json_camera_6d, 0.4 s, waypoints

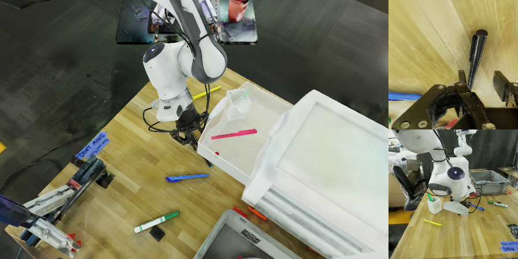R 15 45 959, 35 72 60, 86 -50 10, 35. Camera 906, 1 -46 -89
{"arm": {"position": [0.015, 0.045, 0.959], "rotation": [-0.377, -0.482, 0.791, 0.859, -0.502, 0.103], "gripper": 0.035}}

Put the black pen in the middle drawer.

{"arm": {"position": [0.020, 0.061, 0.967], "rotation": [-0.380, -0.476, 0.793, 0.857, -0.503, 0.109], "gripper": 0.035}}
